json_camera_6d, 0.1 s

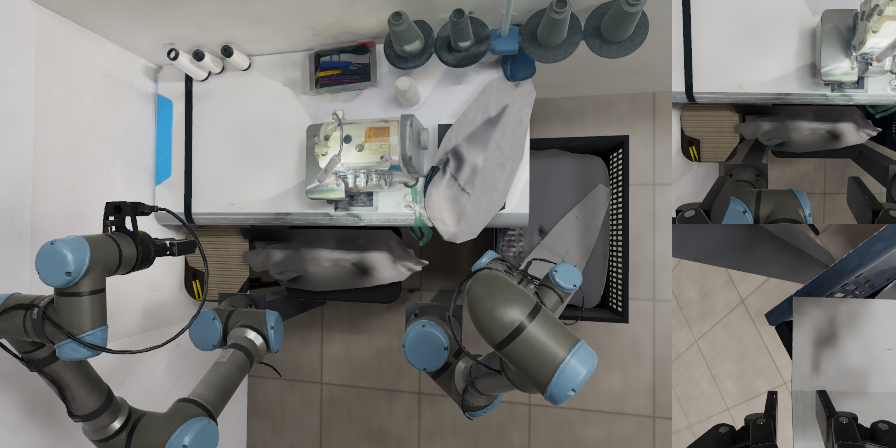R 565 269 1519, 0 44 90, 58 -73 36, 32. L -334 40 1065, 29 -8 96, 96 0 -29, 87. Camera 1655, -28 -3 -96
{"right": {"position": [0.565, 0.269, 1.519], "rotation": [-0.813, -0.524, 0.253, 0.582, -0.730, 0.359], "gripper": 0.032}, "left": {"position": [-0.334, 0.040, 1.065], "rotation": [-0.019, -0.997, -0.075, 0.958, 0.003, -0.286], "gripper": 0.087}}

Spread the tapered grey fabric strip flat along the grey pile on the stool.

{"right": {"position": [0.566, 0.271, 1.522], "rotation": [-0.814, -0.523, 0.254, 0.581, -0.730, 0.360], "gripper": 0.032}, "left": {"position": [-0.334, 0.040, 1.065], "rotation": [-0.018, -0.997, -0.075, 0.958, 0.004, -0.285], "gripper": 0.087}}
